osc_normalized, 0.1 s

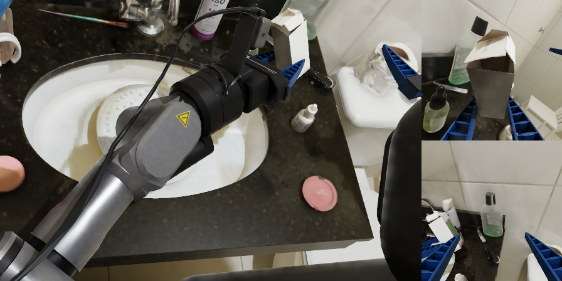R 439 -318 219, 93 26 -27, 26 -96 -2, 101. L 485 -167 111, 54 -84 -7, -74 -51 44, 41. Camera 27 209 721, 43 -31 -85, -14 -95 27

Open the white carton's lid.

[0.000, 0.000, 0.000, 0.000, 0.000, 0.000, -1.00, 0.000, 0.000, 0.000, 0.000, 0.000, 0.000, 0.31]
